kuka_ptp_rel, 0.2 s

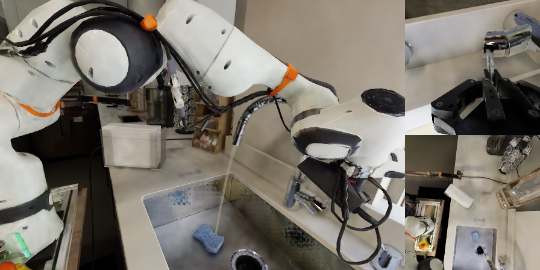R joints -34 51 10 -69 28 135 -41, 778 -313 112, 48 26 -84, 4 95 32, 12. Camera 207 -533 422, 45 84 -31, 89 -46 6

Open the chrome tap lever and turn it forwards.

PTP_REL {A1 -4.35, A2 -4.03, A3 4.07, A4 -9.79, A5 7.96, A6 7.13, A7 -10.63}
GRIP(0.2)
